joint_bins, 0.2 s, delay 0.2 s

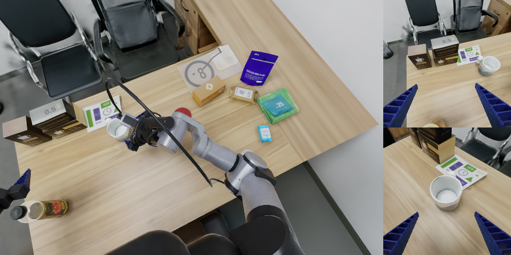R joints -37 -26 25 -99 -40 60 -95, 506 -14 140, 56 55 -62, 70 -71 0, 103. L joints -14 47 30 -132 58 87 83, 442 321 329, 80 -20 -56, -25 -97 -1, 103. Camera 164 -129 892, 30 -14 -94, -43 -90 -1

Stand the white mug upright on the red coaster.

129 137 131 131 146 127 140 255 128 128 128 128 128 128 128 255
